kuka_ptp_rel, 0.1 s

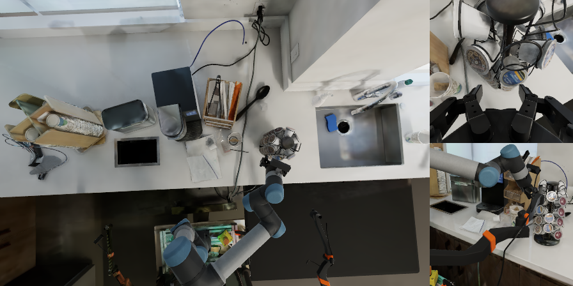R joints -239 -82 97 -133 -74 -27, 502 -441 262, 46 -23 -86, -46 -89 -1, 64. Camera 547 -138 1470, 6 0 -100, -7 -100 0

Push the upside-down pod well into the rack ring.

PTP_REL {A1 0.47, A2 0.15, A3 -0.09, A4 -0.19, A5 -0.22, A6 0.43}
GRIP(64.4)
